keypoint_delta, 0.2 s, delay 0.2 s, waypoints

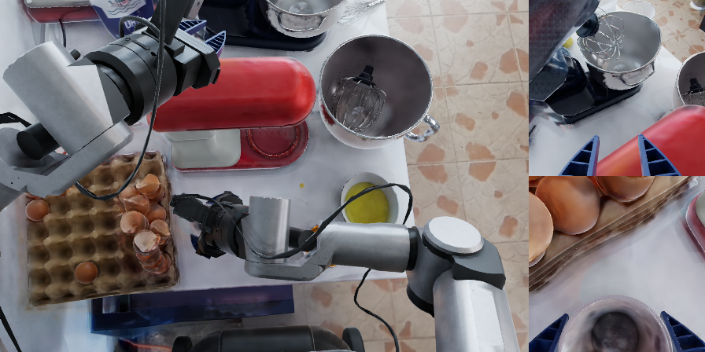R -129 939 117, -49 85 21, 41 1 91, 71. L -82 598 351, 41 61 68, 86 0 -51, 29. Camera 1005, 0 98 22, 100 0 0

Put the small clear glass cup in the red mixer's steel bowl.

R520450499505500516495500488 L500499499504501498496501503
